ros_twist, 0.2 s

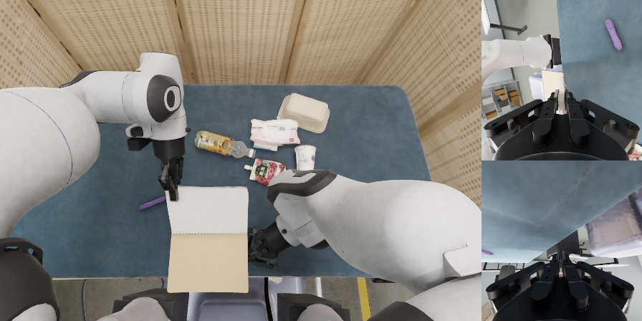R 183 -28 70, -45 69 -57, -85 -53 2, 1. L 330 159 206, -70 -4 -71, 71 -5 -70, 10. Camera 157 -7 857, 38 0 -92, 4 -100 2

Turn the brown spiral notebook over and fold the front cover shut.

right_twist: {linear: {x: 0.021, y: 0.000, z: 0.006}, angular: {x: -0.01, y: 0.01, z: 0.00}}
right_gripper: {position: 0.000}
left_twist: {linear: {x: -0.001, y: 0.001, z: -0.123}, angular: {x: 0.00, y: 0.00, z: 0.00}}
left_gripper: {position: 0.000}
